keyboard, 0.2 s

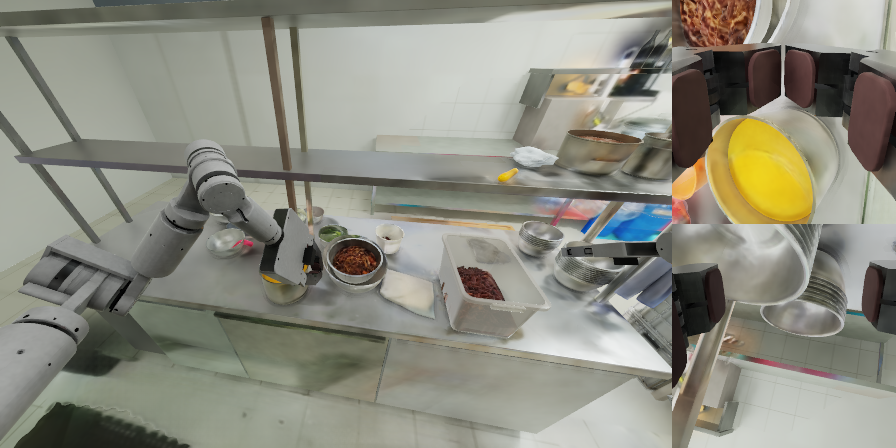R 905 570 619, 30 66 68, -95 19 24, 101. L -63 549 512, 26 86 45, -16 50 -85, 14. Base. Camera 769, 0 58 82, 100 1 0

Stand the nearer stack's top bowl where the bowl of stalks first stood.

R> d4 f4 w9 i1 L> x1 B 0 0 0.1
